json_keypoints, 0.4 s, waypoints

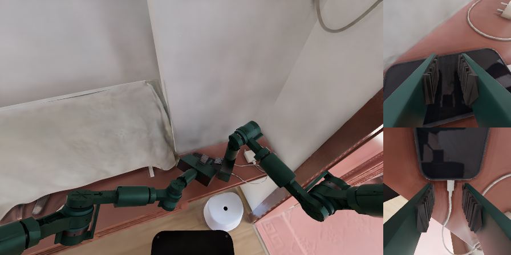R 420 -160 39, 10 -4 -99, 92 -37 11, 33. L 470 -78 37, 64 -43 -63, -57 -82 -2, 23. Base. Camera 63 -3 832, 61 0 -79, -1 -100 -1
{"right": {"points": [407.1, -154.2, 157.9, 395.3, -149.7, 35.7, 444.0, -169.4, 41.7]}, "left": {"points": [393.0, -26.1, 112.6, 458.2, -95.3, 36.2, 482.6, -60.0, 37.1]}, "base": [0.0, 0.0, 0.000]}

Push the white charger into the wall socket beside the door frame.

{"right": {"points": [416.6, -162.3, 175.4, 381.4, -148.5, 53.6, 460.9, -182.1, 57.4]}, "left": {"points": [392.7, -25.5, 111.7, 457.5, -94.0, 34.6, 480.9, -59.8, 35.0]}, "base": [0.0, 0.0, -0.001]}
